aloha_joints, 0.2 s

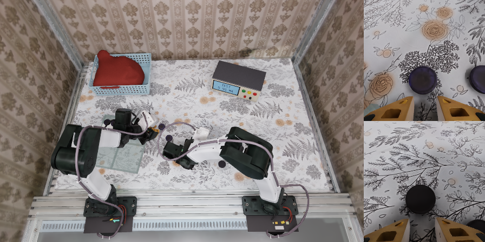R joints 64 116 63 -35 52 86, 265 -58 16, 72 -33 -61, -40 -92 1, 22. L joints -12 97 32 17 36 34, 328 145 22, 43 -67 -61, -85 -53 -1, 21. Camera -156 -6 944, 49 3 -87, 0 -100 -4
[-0.205, 1.701, 0.562, 0.301, 0.622, 0.591, 0.23, 1.122, 2.019, 1.099, -0.607, 0.908, 1.508, 0.24]

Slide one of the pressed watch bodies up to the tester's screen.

[-0.204, 1.708, 0.563, 0.284, 0.613, 0.586, 0.24, 1.120, 2.020, 1.103, -0.612, 0.911, 1.508, 0.24]
